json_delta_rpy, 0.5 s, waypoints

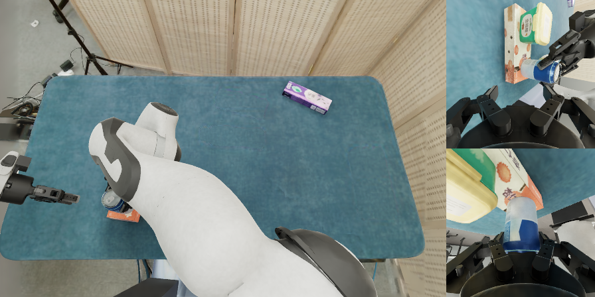R 348 311 126, -60 47 -65, -64 -77 2, 61. L 337 434 130, -6 -76 -64, -1 -64 77, 85. Camera 263 -1 839, 36 2 -93, 8 -100 1

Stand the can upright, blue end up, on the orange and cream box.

{"right": {"position": {"x": 0.7, "y": 3.3, "z": -0.9}, "rotation": {"roll": 0.8, "pitch": 0.0, "yaw": 0.3}, "grip": 0.25}, "left": {"position": {"x": -0.1, "y": 0.0, "z": -0.1}}}
